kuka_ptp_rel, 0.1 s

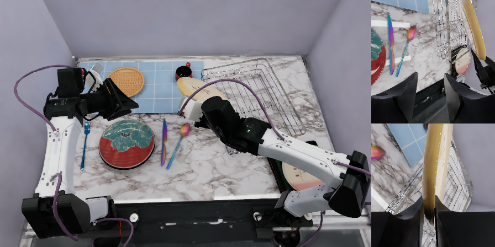R joints 55 79 67 -22 29 -38, 301 -50 247, 81 32 -50, 59 -38 71, 11. L joints 4 71 72 -48 42 -30, 295 209 275, 57 -60 -56, 5 -65 75, 40. Camera -166 43 953, 50 -1 -86, -1 -100 1

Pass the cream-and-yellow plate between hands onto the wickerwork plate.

R: PTP_REL {A1 0.25, A2 -0.26, A3 -2.03, A4 2.84, A5 -0.46, A6 -3.01}
R: GRIP(0.0)
L: PTP_REL {A1 -0.50, A2 0.72, A3 1.88, A4 -1.06, A5 1.51, A6 -2.29}
L: GRIP(45.0)
